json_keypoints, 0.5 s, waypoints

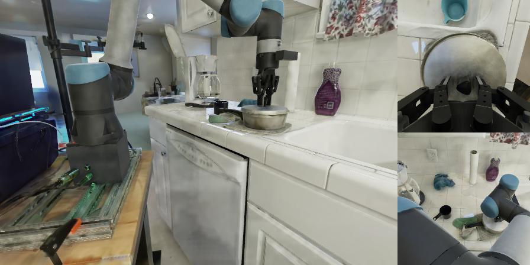R 563 2 97, 0 0 -100, -85 -53 0, 40. Camera 232 -642 184, 14 95 -28, 99 -15 -2
{"arm": {"points": [563.6, 2.2, 216.9, 588.9, 18.1, 96.9, 538.0, -13.3, 96.9]}}

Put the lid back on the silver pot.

{"arm": {"points": [559.6, 16.7, 278.5, 582.7, 31.2, 158.6, 537.0, 3.0, 158.4]}}
